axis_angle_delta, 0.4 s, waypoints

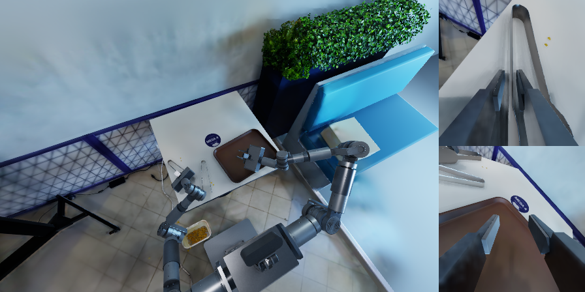R 541 -232 129, 79 42 -46, 61 -62 49, 37. L 632 164 26, 66 7 -75, 35 -91 22, 14. Camera 103 145 1203, 44 -23 -87, -47 -88 0

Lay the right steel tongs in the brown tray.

right position: 1.4 8.0 -0.9; rotation: 0.91 -0.21 -0.36 8.5; gripper: 3.7
left position: -0.8 0.2 3.3; rotation: 0.20 -0.87 0.46 0.4; gripper: 6.4
